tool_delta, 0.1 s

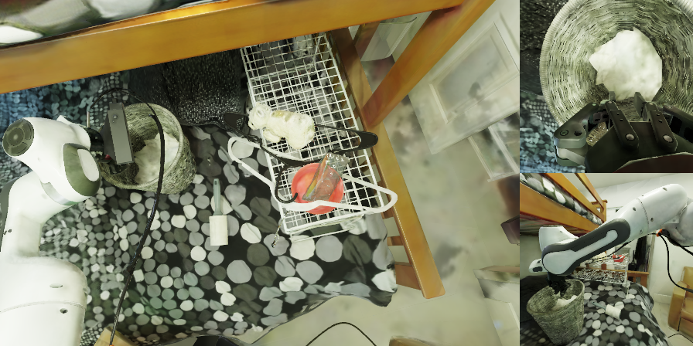R -381 807 280, 14 96 26, 19 23 -95, 35. Camera 1070, 1 97 26, 100 -1 0

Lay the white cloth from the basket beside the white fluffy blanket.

R513510574490508489499
